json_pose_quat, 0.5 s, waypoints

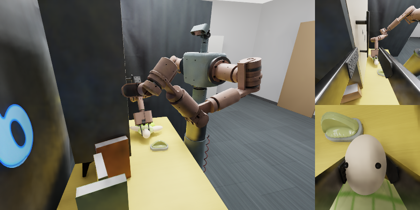R 383 -144 67, 0 51 -86, 96 -23 -14, 52. L 523 191 528, -4 -96 -26, -100 4 0, 41. Camera 675 925 722, -33 -88 -34, -94 35 0
{"right": {"position": [0.383, -0.144, 0.067], "rotation": [0.211, -0.767, -0.585, -0.158], "gripper": 0.052}, "left": {"position": [0.523, 0.191, 0.528], "rotation": [0.438, 0.549, -0.574, 0.421], "gripper": 0.041}}

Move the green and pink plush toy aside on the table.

{"right": {"position": [0.384, -0.146, 0.047], "rotation": [0.211, -0.765, -0.588, -0.157], "gripper": 0.012}, "left": {"rotation": [0.437, 0.550, -0.574, 0.421]}}
